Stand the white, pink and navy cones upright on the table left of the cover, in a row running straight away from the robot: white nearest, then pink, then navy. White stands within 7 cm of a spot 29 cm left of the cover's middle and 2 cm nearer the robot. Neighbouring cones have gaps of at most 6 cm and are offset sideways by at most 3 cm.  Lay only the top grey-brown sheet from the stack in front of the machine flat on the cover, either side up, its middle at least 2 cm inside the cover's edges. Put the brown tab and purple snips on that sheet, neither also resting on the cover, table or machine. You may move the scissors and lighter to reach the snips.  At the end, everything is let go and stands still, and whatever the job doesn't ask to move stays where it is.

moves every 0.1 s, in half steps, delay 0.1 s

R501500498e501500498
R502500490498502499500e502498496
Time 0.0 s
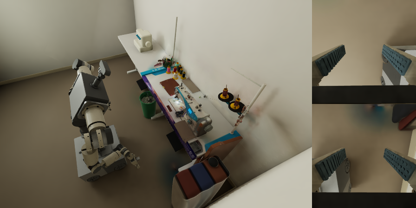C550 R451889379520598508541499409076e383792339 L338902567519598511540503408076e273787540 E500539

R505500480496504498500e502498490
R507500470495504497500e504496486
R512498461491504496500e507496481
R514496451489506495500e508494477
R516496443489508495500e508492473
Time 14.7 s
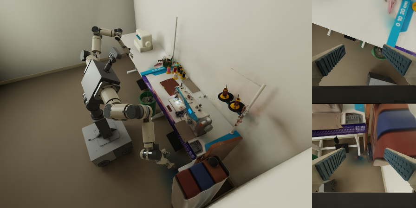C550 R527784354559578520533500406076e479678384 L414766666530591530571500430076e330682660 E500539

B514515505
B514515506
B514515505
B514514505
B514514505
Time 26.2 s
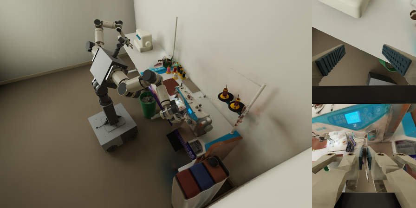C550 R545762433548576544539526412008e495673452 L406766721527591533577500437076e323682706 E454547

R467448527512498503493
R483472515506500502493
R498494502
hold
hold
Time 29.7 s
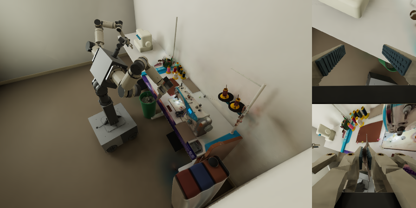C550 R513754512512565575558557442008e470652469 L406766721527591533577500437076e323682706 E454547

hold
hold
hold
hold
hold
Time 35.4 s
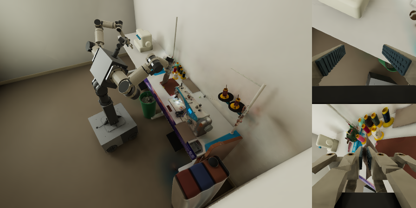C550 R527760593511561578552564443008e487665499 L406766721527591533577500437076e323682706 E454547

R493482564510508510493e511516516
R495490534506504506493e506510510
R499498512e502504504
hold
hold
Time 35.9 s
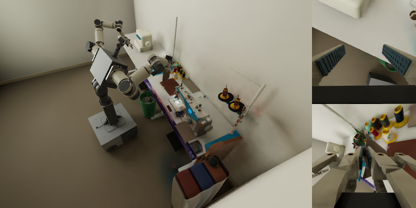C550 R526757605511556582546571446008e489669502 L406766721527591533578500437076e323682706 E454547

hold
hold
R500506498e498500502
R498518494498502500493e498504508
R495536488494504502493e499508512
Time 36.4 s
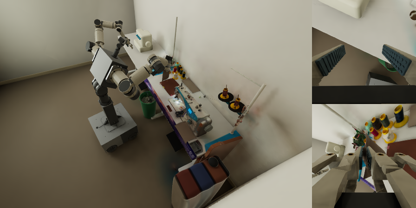C550 R526758604512556582546571446008e489669503 L406766721527591533578500437076e323682706 E454547

R495554482492504502493e499512520
R499566476490504500493e497516526
R503574470488506501493e497520528
R504580464488510499493e495522530
R510582456486512497493e493524532
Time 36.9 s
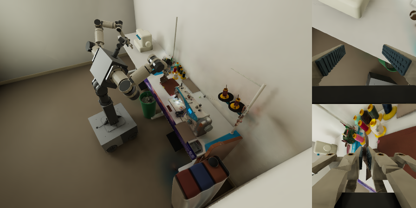C550 R526775598516563576542566437008e488673509 L406766721527591533578500437076e323682706 E454547

R518582447484512497493e493526532
R526578443484512493493e493528534
R531572439484514491493e491528532
R537564434484514489493e491528530
R541554434483514487493e491528528
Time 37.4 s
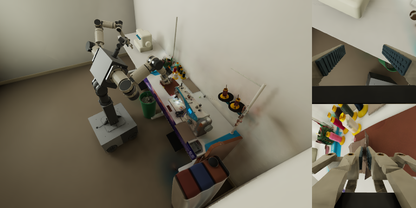C550 R533796583529572563536553423008e486680518 L406766721527591533578500437076e323682706 E454547

R541546434485514487493e491526524
R541536438487510487493e493524522
R540526446487510487493e493520518
R532516455487508489493e493514514
R523510467492504492493e494510510
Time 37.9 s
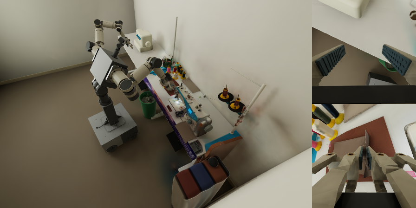C550 R544805567545574550533538413008e484686524 L406766721527591533578500437076e323682706 E454547

R515506481496504496493e498508506
R504502494e500502502
R500500500
hold
hold
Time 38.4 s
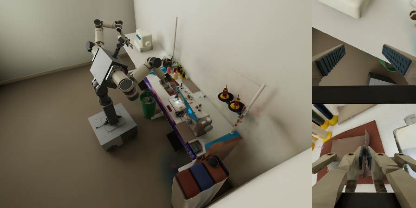C550 R547807563549574546532534412008e483688525 L406766721527591533578500437076e323682706 E454547

hold
R500500500500500500519
R500500500500500500519
R500500500500500500515
hold
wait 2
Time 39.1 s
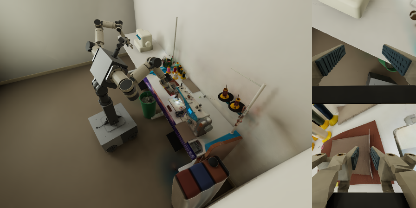C550 R547807563549574546532534412026e483687525 L406766721527591533578500437076e323682706 E454547

hold
R490488496498490498500
R478476493496480496500
R474466489496476496508
R470460489496472498508
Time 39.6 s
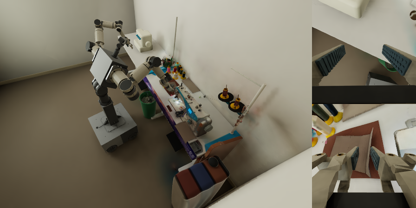C550 R543803562545574550542532415027e483684524 L406766721527591533578500437076e323682706 E454547

R468458489494472496509
R468458489496474496505
R474466491496476498506
R480472491496482496500
R490484496498492498500
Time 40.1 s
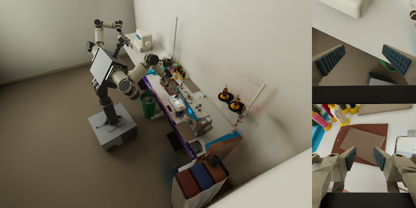C550 R535793560533576556563526427039e480675518 L406766721527591533578500437076e323682706 E454547

R500496500
hold
hold
hold
R498502498500498500500e502500498
R494508492496492500500e504502498
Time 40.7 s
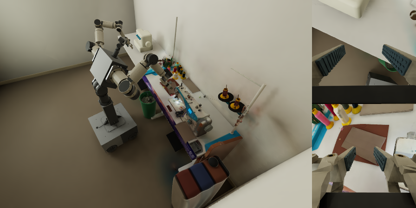C550 R534792559532576556565526428040e479674517 L406766721527591533578500437076e323682706 E454547

R487516483490486498500e506502496
R483522473486480499500e510502494
R478528465482474499500e512502491
R478530457480470497500e514504491
R476532449478466497500e516504489
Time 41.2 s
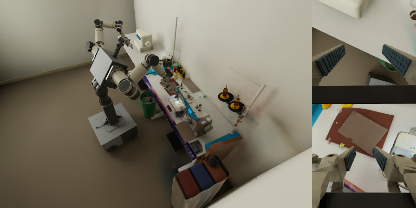C550 R529798552523583551578516440040e482675516 L406766721527591533578500437076e323682706 E454547

R477532441474462497500e518504489
R481530435474460497500e517506487
R487530428474458497500e519508487
R491528422474456497500e519508487
R495522420474454497500e519508487
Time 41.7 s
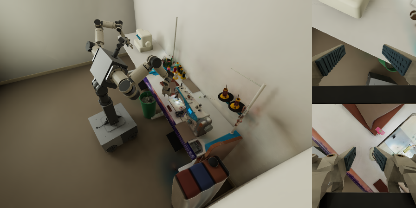C550 R524806533508594534596502473040e487676513 L406766721527591533578500437076e323682706 E454547

R503518420474456497500e519506485
R509516424476458497500e519508485
R511512427478460499500e517508487
R513508431480462499500e516508489
R515506437482466499500e514506489
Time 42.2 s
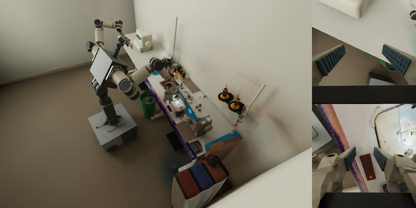C550 R526811511501599512599498515040e492678509 L406766721527591533578500437076e323682706 E454547

R516502447486472499500e512506489
R514502459488476499500e508504492
R511502470490484500500e506504494
R505500484496492500500e504502498
R504500496e500500500
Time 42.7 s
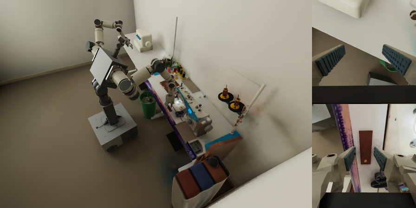C550 R529811499500600500593500537040e494679507 L406766721527591533578500437076e323682706 E454547

hold
hold
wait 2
R500502500500500500494
R500504500500500500494
R500504500
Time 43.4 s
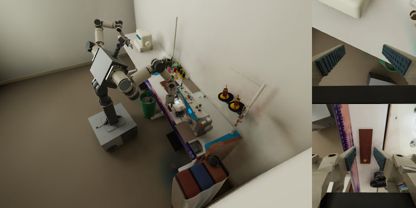C550 R530812499500600500593500538037e494680507 L406766721527591533578500437076e323682706 E454547

R502504498e495514520
R502504498e493516524
hold
R500504500
R502504500
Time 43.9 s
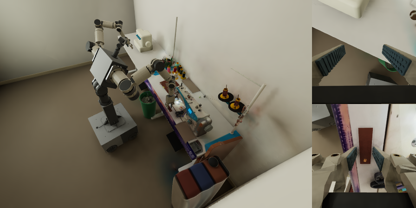C550 R530812499500600500593500538035e494682510 L406766721527591533577500437076e323682706 E454547

R502504500500502500500
R500506500
R502506500
Re498508510
Re496506510
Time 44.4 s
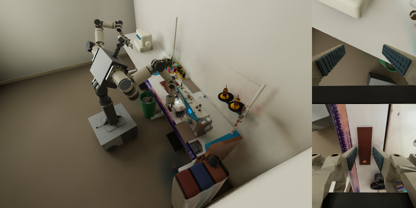C550 R530814499500600500593500537035e494683510 L406766721527591533577500437076e323682706 E454547

R500502498
hold
R500504500
hold
R500502500
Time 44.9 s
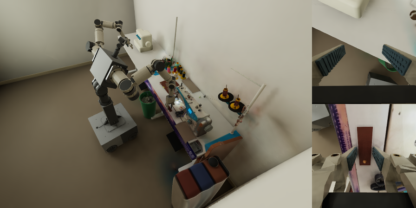C550 R530814499500600500593500537035e494684511 L406766721527591533577500437076e323682706 E454547

R500504500
R500504500
hold
R500504500
R500504500
R500500500
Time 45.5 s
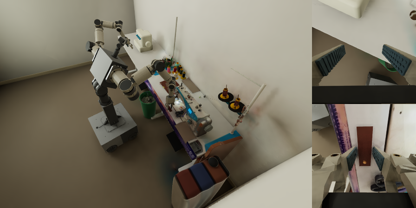C550 R530815499500600500593500537035e494684511 L406766721527591533577500437076e323682706 E454547

R500500500
hold
hold
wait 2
R500500500500500500491
R500500500500500500491
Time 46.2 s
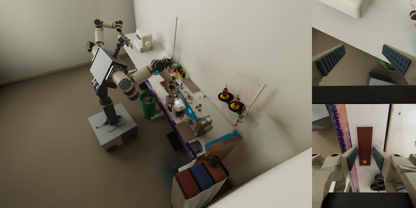C550 R530814499500600500593500537033e494684511 L406766721527591533577500437076e323682706 E454547

R500500500500500500494
hold
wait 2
R500488500
R500474500
R500472500
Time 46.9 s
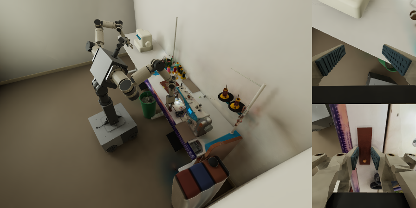C550 R530812499500600500593500537026e493683511 L406766721527591533577500437076e323682706 E454547

R500474500
R500486500
hold
hold
hold
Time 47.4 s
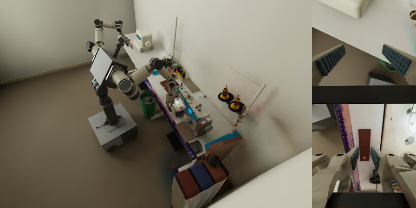C550 R530808499500600500593500537026e491680511 L406766721527591533577500437076e323682706 E454547

R500502500500500500508
R500504500500500500508
R500506500500500500505
R500506500
R500504500
R500504502
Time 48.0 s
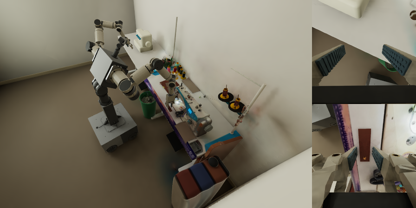C550 R530809499500600500593500537033e492680511 L406766721527591533577500437076e323682706 E454547

R500506502
R500506500
R500506500
R500506500
hold
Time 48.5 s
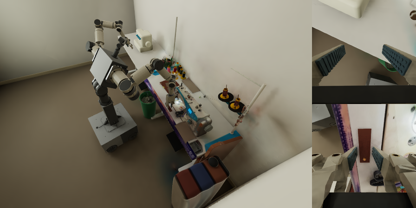C550 R530811499500600500593500537033e492681511 L406766721527591533577500437076e323682706 E454547

R500504502
R500506502
R500504500
R500504500500498500500
R500506500
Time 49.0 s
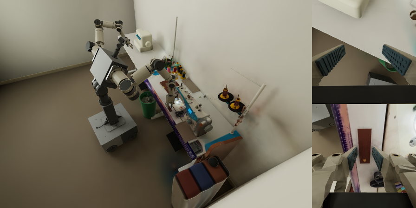C550 R530812499500600500593500537033e493682511 L406766721527591533577500437076e323682706 E454547

R498506500
R498506502
R500504502
R500504500
R500506500
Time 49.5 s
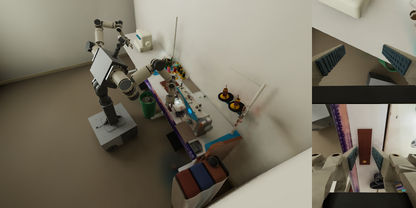C550 R530813499500600500593500538033e493683512 L406766721527591533577500437076e323682706 E454547

R500506500
hold
R500502500
R500504500
R500504502
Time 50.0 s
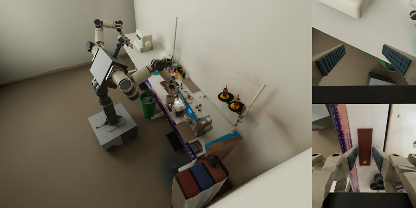C550 R530814499500600500593500538033e493683512 L406766721527591533577500437076e323682706 E454547

R500504502
hold
R500502500
R500504500
R500504500
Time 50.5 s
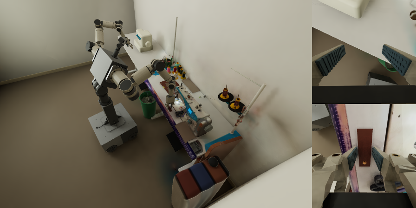C550 R530814500500600500593500538033e494684512 L406766721527591533577500437076e323682706 E454547

R500504500
hold
R500500500
hold
R500498500
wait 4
R500500500500500500492
R500500500500500500492
R500500500500500500494
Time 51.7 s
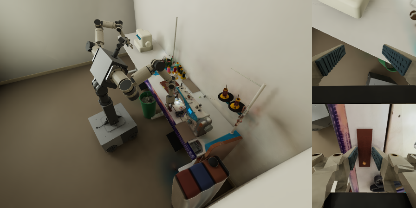C550 R530815500500600500593500538031e494684512 L406766721527591533577500437076e323682706 E454547

hold
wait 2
R500488500500500500506
R500476500
R502474500
R502474500
